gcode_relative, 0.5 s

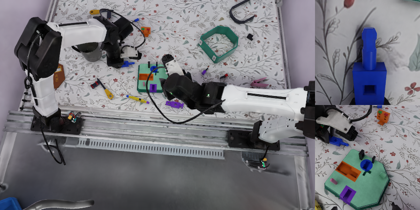R 184 -37 150, 66 44 -61, 56 -83 1, 55. L 295 190 13, -1 0 -100, -98 -21 1, 23. Camera -154 -21 854, 31 2 -95, 8 -100 1

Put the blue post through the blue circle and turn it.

T1 G91 G1 X47.2 Y33.1 Z-1.4 A1.6 B7.1 C17.2 S42.4
T2 G91 G1 X10.3 Y-27.0 Z34.2 A-13.5 B4.0 C-3.9 S0.0
